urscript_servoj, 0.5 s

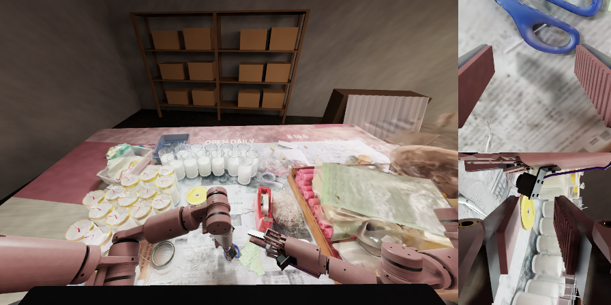R joints -70 54 17 -138 -26 47 -24, 298 -79 177, 50 80 -32, 27 21 94, 23. L joints -119 -123 149 -76 -14 107 -39, 310 24 35, -2 -3 -100, -70 -71 4, 55. Torso joints 135. Base. Camera 53 2 703, 80 0 -60, 0 -100 0
servoj([-1.2282, 0.9481, 0.2957, -2.4163, -0.4555, 0.8177, -0.4206]) # right
rq_move(182) # right
servoj([-2.0730, -2.1435, 2.5945, -1.3351, -0.2367, 1.8719, -0.6743]) # left
rq_move(83) # left
set_torso([0.135])
set_base([0.000, 0.000, 0.0000])

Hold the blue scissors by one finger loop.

rq_move(184) # right
servoj([-2.0654, -2.2088, 2.6179, -1.2782, -0.1585, 1.8585, -0.7644]) # left
rq_move(80) # left
set_base([0.000, 0.000, -0.0002])
